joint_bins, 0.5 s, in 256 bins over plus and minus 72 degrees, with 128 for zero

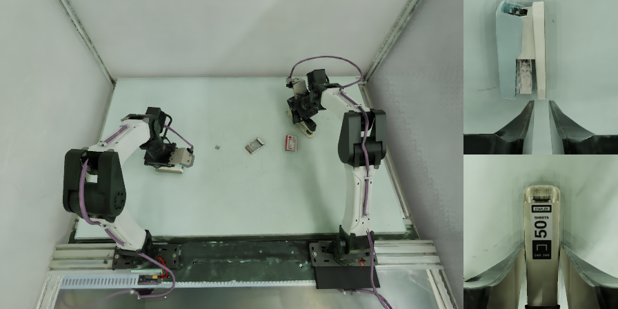R joints 4 136 108 -36 -12 -24, 528 -241 17, 41 24 -88, 52 -85 0, 38. L joints -6 100 66 -56 5 93, 304 295 57, -1 -10 -100, -99 15 -1, 14. Camera -104 35 867, 48 0 -88, -1 -100 -1

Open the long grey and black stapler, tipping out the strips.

132 110 114 133 122 146 0 130 126 130 128 144 109 43
